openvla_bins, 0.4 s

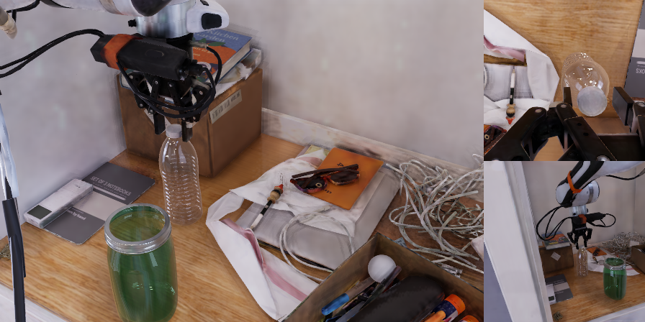R -110 -49 908, 0 84 55, -90 -24 36, 46. Camera 666, 0 -83 -57

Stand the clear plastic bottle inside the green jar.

129 129 129 132 128 127 9
